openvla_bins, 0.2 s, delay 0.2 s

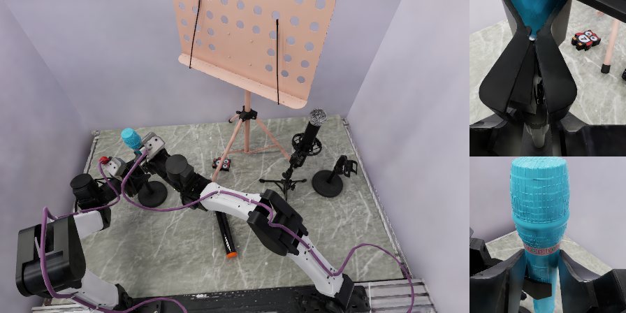R -290 -22 830, -77 -59 23, 63 -70 32, 33. L -310 58 917, 63 -58 52, 78 49 -39, 24. Camera 924, -2 -57 -82

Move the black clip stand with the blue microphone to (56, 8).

128 126 124 130 126 129 213 128 128 129 128 128 128 0
